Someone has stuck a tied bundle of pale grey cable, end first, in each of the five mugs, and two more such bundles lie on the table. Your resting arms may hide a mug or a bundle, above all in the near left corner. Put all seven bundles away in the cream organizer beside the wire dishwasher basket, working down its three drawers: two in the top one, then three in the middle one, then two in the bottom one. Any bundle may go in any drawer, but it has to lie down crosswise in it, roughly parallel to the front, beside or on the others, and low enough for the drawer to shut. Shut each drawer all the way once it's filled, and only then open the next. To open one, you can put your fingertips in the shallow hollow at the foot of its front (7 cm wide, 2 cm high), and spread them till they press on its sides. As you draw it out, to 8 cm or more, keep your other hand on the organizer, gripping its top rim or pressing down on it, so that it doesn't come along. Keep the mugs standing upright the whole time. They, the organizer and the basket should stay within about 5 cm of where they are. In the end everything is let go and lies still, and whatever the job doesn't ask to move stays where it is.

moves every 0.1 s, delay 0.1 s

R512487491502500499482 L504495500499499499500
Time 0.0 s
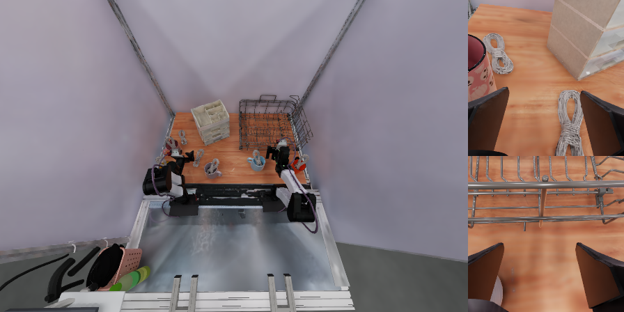C562 R583712369510547588599491494087 L424710372510500599598484490087

R525475483504500499482 L509489501499498498500
R523452475509496497469 L513480504498495496491
R510436472512490495481 L516474508497492495491
R475430483509481496473 L510473513492488494490
R453433492506476498485 L504474515488486494500
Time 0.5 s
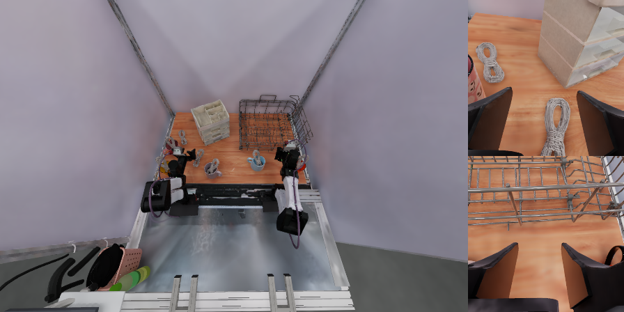C562 R591698362512536593599490491050 L430701373511497599598482489078

R437446503500475500480 L495471516484484495493
R430459507496477502489 L491468515482483496500
R430466510495482503484 L488460514480484497493
R433467512496488503490 L487453512480485498500
R435469512499493504485 L485450512480486499493
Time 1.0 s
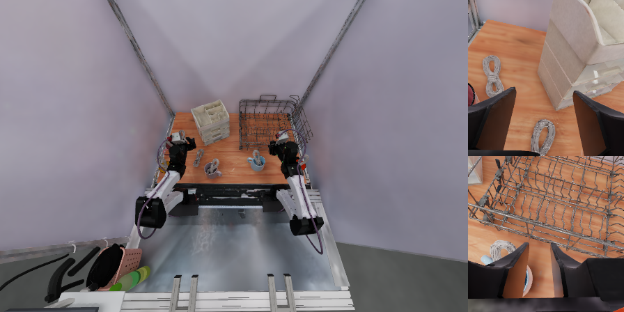C562 R564677363477532592596490527023 L431681381497507600597477505068

R434470513500496504491 L485453512479487499500
R434473512502499505490 L488464515476488499494
R432472513505501506500 L490471517476488499500
R430475512507503507500 L496479522476488499500
R429476512509505508500 L502486525477489500500
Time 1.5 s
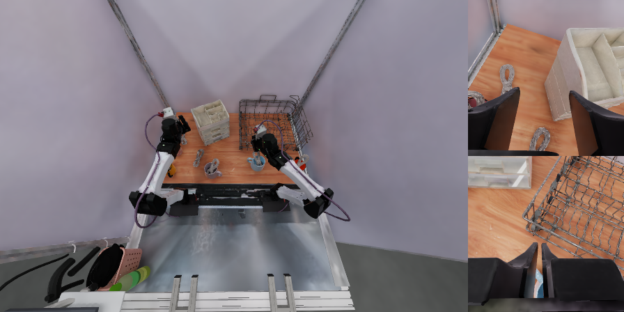C562 R533674365462539584589491544004 L427657390484525596595478522060

R429480516512507510500 L512498530477488501500
R429485521513508512500 L518506533478488503500
R435498532514509513500 L523516533480487505500
R439505541515509515500 L523521531482487506500
R447506546517507517500 L515522521486488506500
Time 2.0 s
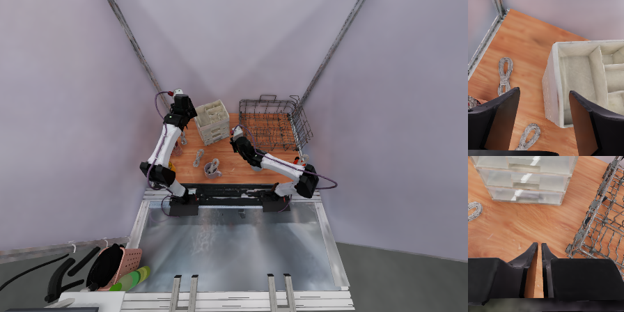C562 R504681368460534585588489546004 L436655407475545585593487535060

R453504547517504519500 L508518515489489506500
R462496537516501519500 L499510503493491505500
R469490530515499517500 L495499497497492503500
R481481520513499514500 L494495494500494502500
R489477513510500511500 L495492494501496502500
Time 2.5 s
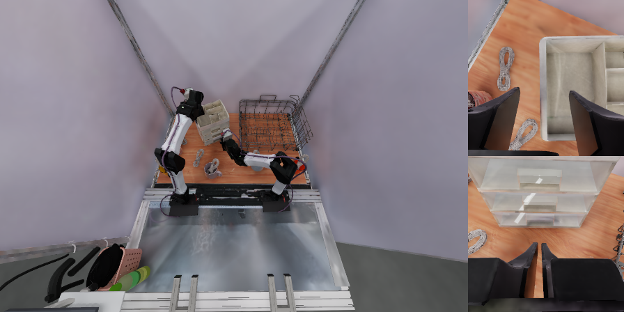C562 R488693380459521588590494543004 L441663413466554577591497542060

R495477509508500508500 L497493497502497501500
R498480507506501506500 L497493497502497501500
R499485506505501504500 L498493498502498501500
R500487506504501503500 L499493498
R501490505503501502500 L499494499
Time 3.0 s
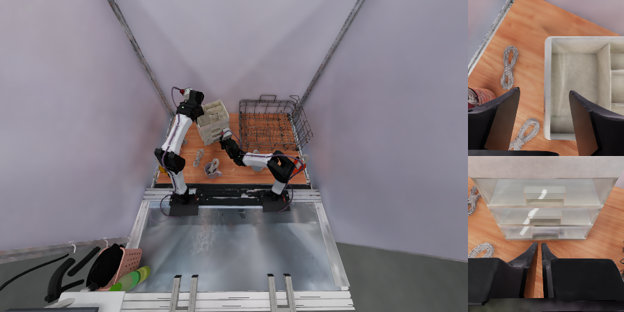C562 R486690382457513589590498544004 L440662413463554576589498545060

R501493504 L499495499
R500495503 L500497499
R499497501 L500497499
R499497501 L500497499
L500498499
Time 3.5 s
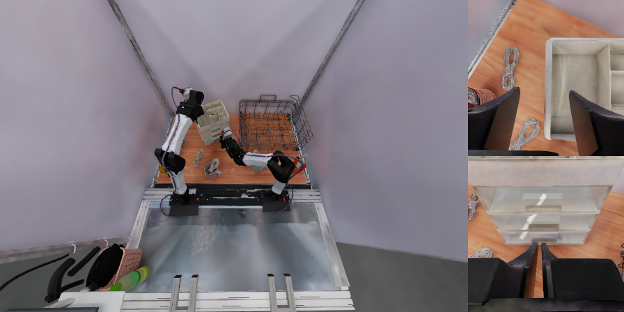C562 R486688383457511590590498543004 L439662413462553576589498545060

L500498499
L500498499
R501502500 L500498499
R501502500 L500498499
R501502500 L500498499
R501502500
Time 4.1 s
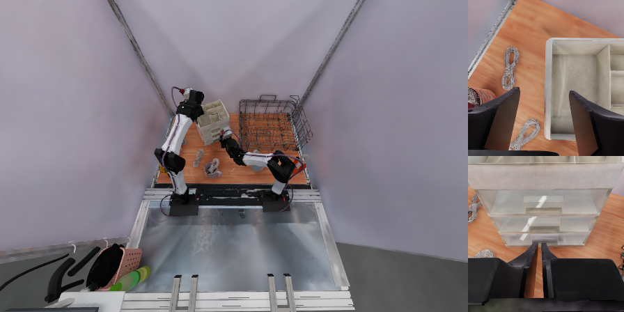C562 R486687383457510590590499543004 L439661412462553576589498545060

R501502500
R501502500
R501502500 L501502501
R501502500 L500503501
R501502500 L501503501
R493511516500505500500 L500515505
R485520532500509500500 L499528509
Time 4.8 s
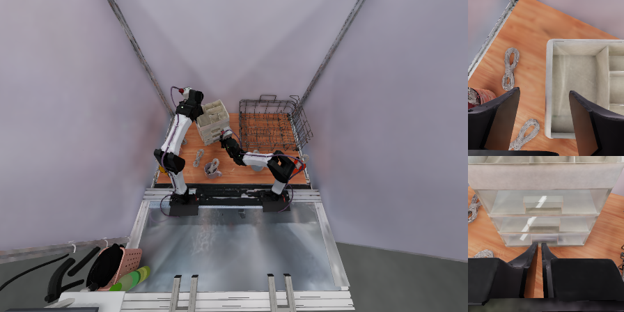C562 R486687383457510590590498543004 L439661412463553576589498545060

R478527544500513500500 L498537512
R479528546501515501500 L497535515
R485514537502512503500 L499525516504501498500
R489499528503508504500 L498516516505501498500
R493489522503505505500 L497504513506501498500
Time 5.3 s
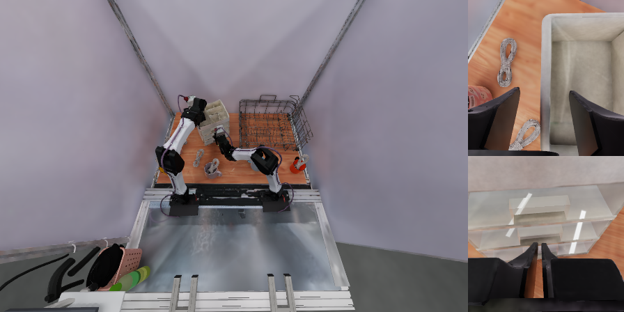C562 R477700398470513594595495531004 L440677413462556573589501545060

R493487519503503504500 L496496510506501498500
R495493512501501503500 L496493507504501499500
R497501505 L496493505503501499500
R499505500 L496494504
R498505499 L496496504
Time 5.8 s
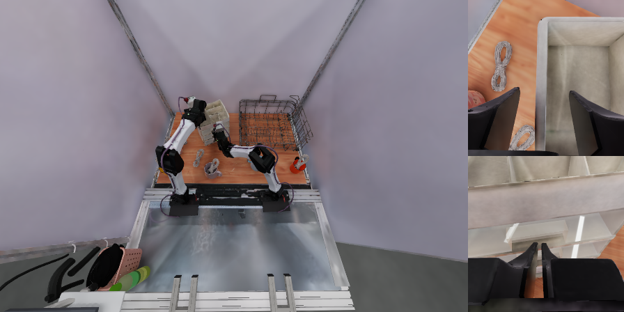C562 R476696404473509596596498528004 L440678415463554576589498545060

R498504499 L496496503
R498504499 L498497502
R498503499 L500497501
R498501499 L501498500
hold
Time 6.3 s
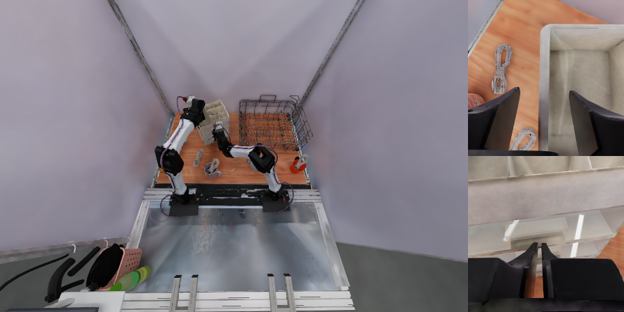C562 R476697404473510596596497528004 L439677416463553576589497545060

R498499499
hold
hold
R498499502500497500500
R497500504500495500500
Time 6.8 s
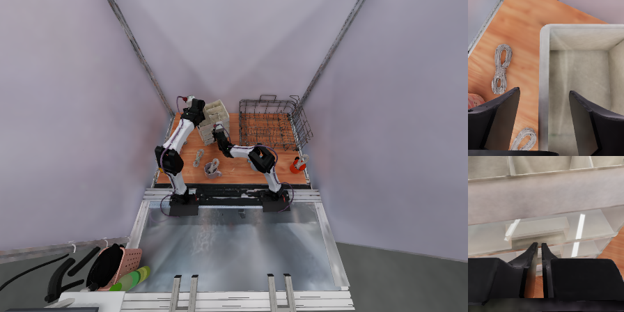C562 R475697404472510596596498528004 L439677416464553576590497544060

R497500506500492500500
R498500508500491500500
R498501508500491499509
R497502506500491499509
R496504503501492499514
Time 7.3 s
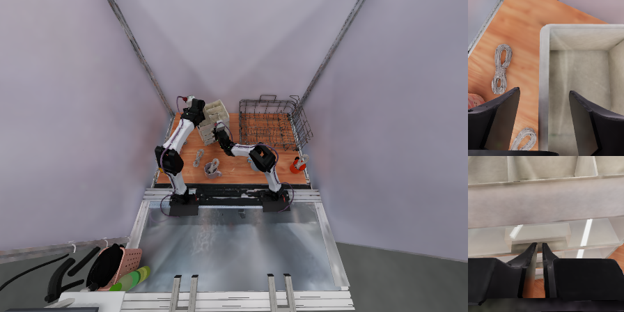C562 R475697406465511593593499536009 L439677416464553576590497544060

R496504502501492499508
R497503501501494499526
R499501501502496499521
R500501501502498499515
R502501501
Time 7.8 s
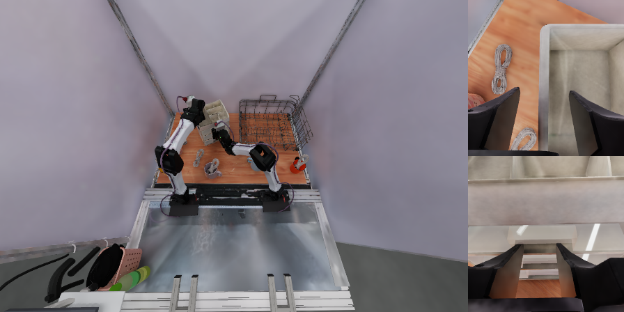C562 R473698406457511590590500543039 L439677416464553576590497544060

R503501502
R503501502
R503501502
R502501501
R502501500
R502501500
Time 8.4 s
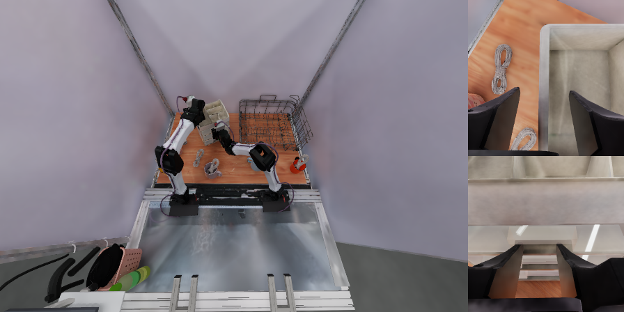C562 R473699407457511590590499544040 L439677416464553576590497544060

R502500500
hold
hold
hold
hold
R500500499499500500538 L499501500500500500462
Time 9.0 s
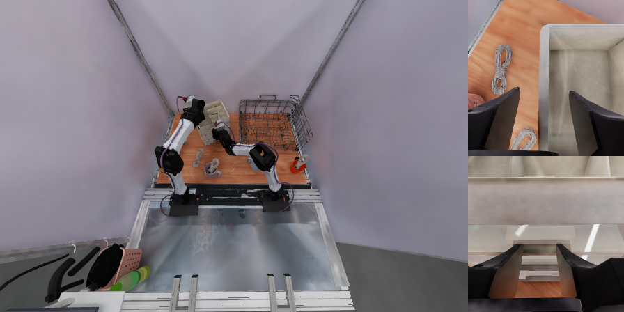C562 R474699407457510590590498543040 L439677416464553576590497544060

R500500500499500500538 L498502499500500500462
R500500500499500500528 L499502499500500500460
R500501499499500500513 L499502499500500500476
R500500499499500500513 L499504500499500501482
R500501499499500500513 L499506500499500501493
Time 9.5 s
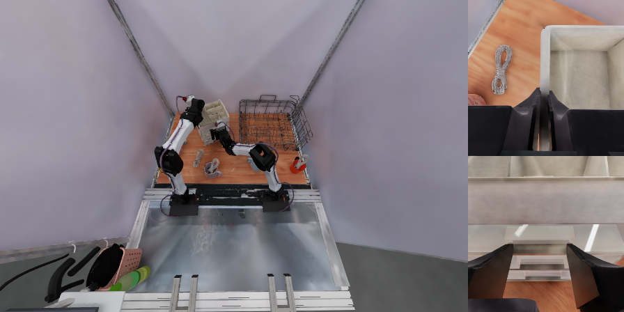C562 R474699407457510590590498543064 L439676416464553577589497545008

R500501499499500500513 L499506500499500501493
R500501499499500500513 L499506500499500501493
R505498488499500500513 L499505500
R511495478499500500513 L499506500
R517495467499500500513 L499505500
R520495462499500500513 L499505500
R521495461500501500513 L499505500
R521494461500501500513 L499505500
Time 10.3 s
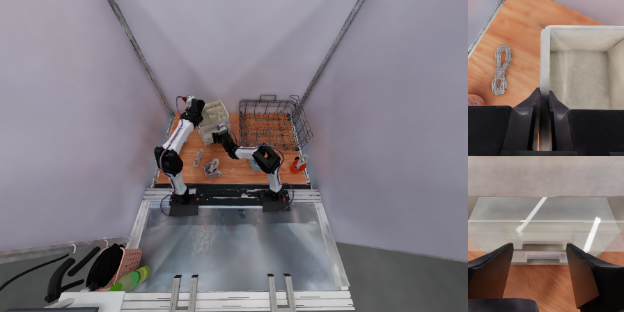C562 R479699398456511589590498544064 L439676416464552577590497544008

R520494462501502501513 L499505500
R520494464501502501513 L499505500
R518494470501502501513 L499505500
R516494476501502501513 L499505500
R511494485501502501513 L499505500
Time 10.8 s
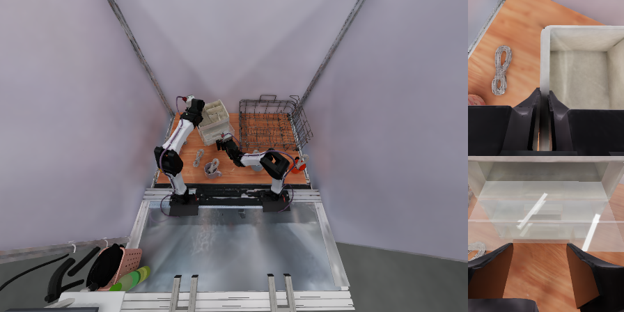C562 R486699384456512589589498545064 L439676416464552577590497544008

R506494492502502501513 L499504500
R503494497502502501513 L499504500
R502494498502502501513 L500504500
R502494498501502501496 L500504500
R503494499 L500504500
